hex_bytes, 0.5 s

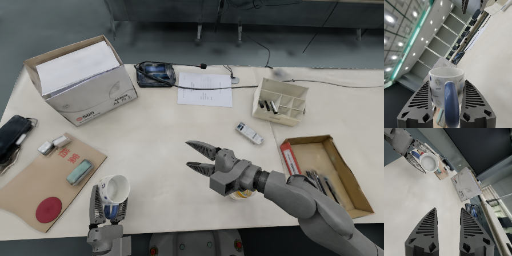R 21 579 167, -73 52 44, -5 -68 73, 74. L -258 648 52, -12 3 99, 56 83 4, 105. Camera 760, 4 91 42, 100 -5 0

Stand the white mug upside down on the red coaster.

80080080080080080060D64C65971C7FC72DC725A3
